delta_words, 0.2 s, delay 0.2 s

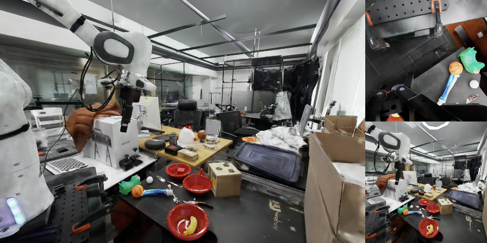R -235 141 558, -28 96 -2, -36 -9 93, 88. Camera 574, 0 20 98, 100 0 0

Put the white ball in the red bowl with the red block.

R right 8 down 118 away 103 tipnear 2 cw 15 tipright 5
